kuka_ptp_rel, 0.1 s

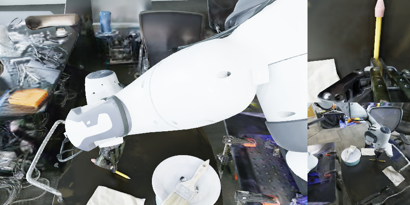R joints 49 70 -54 -107 79 127 154, 582 -34 17, 0 4 -100, -41 -91 -3, 6. Camera 406 464 633, 7 -82 -57, -100 -8 0

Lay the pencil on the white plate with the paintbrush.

PTP_REL {A1 -0.05, A2 -0.08, A3 0.07, A4 -0.04, A5 -0.07, A6 0.08, A7 0.03}
GRIP(0.0)
